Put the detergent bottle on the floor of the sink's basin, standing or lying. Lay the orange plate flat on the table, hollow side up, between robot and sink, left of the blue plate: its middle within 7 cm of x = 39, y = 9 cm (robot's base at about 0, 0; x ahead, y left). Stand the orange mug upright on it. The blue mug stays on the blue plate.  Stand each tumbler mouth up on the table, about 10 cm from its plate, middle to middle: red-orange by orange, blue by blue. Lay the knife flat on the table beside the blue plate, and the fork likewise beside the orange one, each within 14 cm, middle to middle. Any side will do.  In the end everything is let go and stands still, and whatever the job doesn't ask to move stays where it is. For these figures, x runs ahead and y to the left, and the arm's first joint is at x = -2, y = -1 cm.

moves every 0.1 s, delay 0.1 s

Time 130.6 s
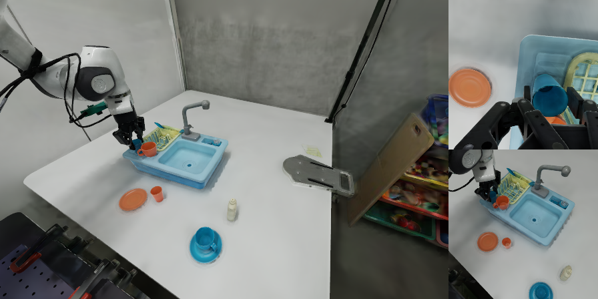C539 R408610390500600499528501596046e388467305

R500501498501500500460
R500501497500500500460
R500489495500500500460
R499476492
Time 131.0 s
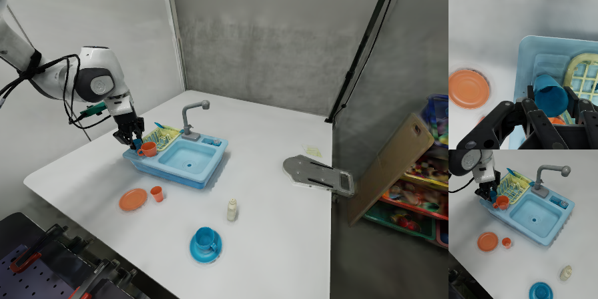C539 R408610390500600500528500596042e389467304

R499464493
R499453494
R500459494
R501470493
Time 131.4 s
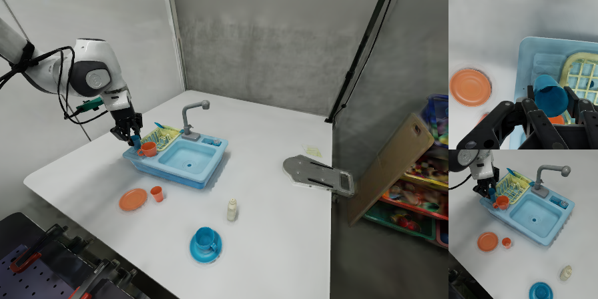C539 R407604390499600502528499596042e389464302

R503482492497499499490
R504491492497499498490
R504494493497499498490
R504494494497500498490
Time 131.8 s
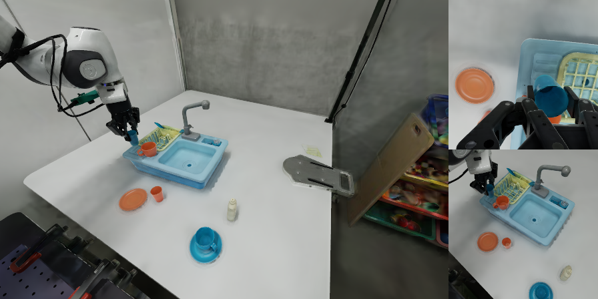C539 R406600390498600502528499596042e389461298

R503494496
R502494498
R500495500
R498497501
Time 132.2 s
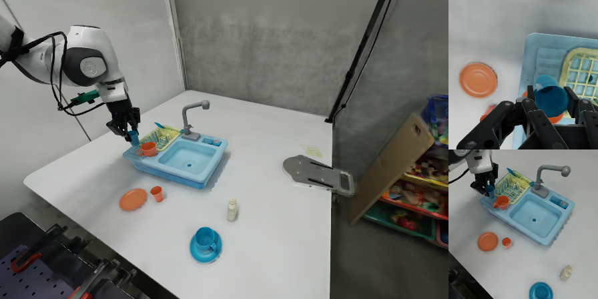C539 R408598388499600500527500596042e389460298

R498500501
R499501501
R500502501
R501502501
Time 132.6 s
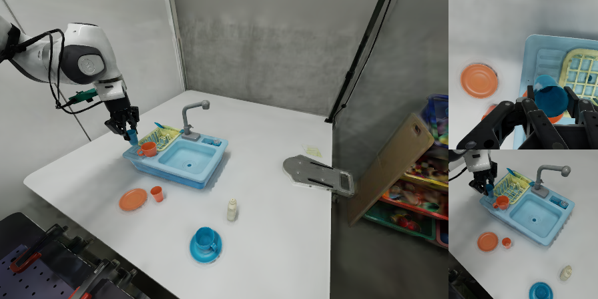C539 R407598388500600500528501596042e388460297

R501502501
R501502501
R501502501
R501502501
R500502501
R510492494500494500490
R519483487500489500490
R529480478500483501490
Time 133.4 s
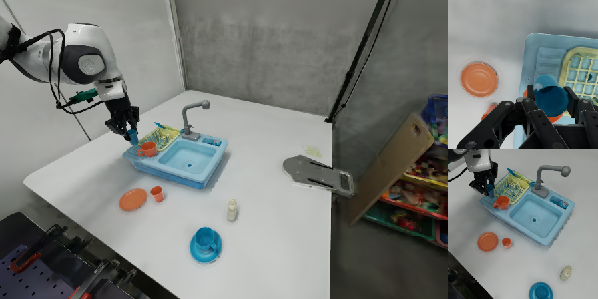C539 R408597388500600499527501596042e389459297

R534480471500479501490
R537483465500477502490
R536488463501476502490
R534493463501475502490
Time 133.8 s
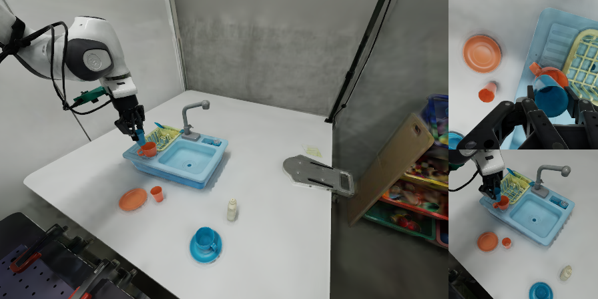C539 R419594382501600499509501600042e392457293

R533496464501475501490
R532499466502475501490
R532500468503475501490
R533502469503475501490
